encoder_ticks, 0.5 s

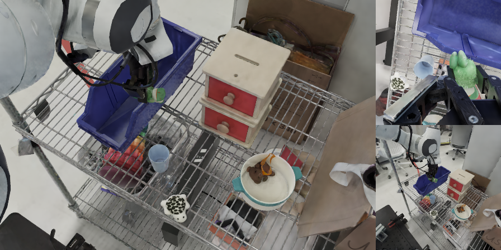R joints 25 41 -10 -85 6 123 85, 674 200 183, -5 -4 -100, 95 31 -6, 33. Camera 281 -184 907, 44 30 -85, 57 -82 0
2332,2520,1931,1079,2121,3443,3016,33

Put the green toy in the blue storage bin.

2380,2577,1940,1171,2141,3441,3140,0
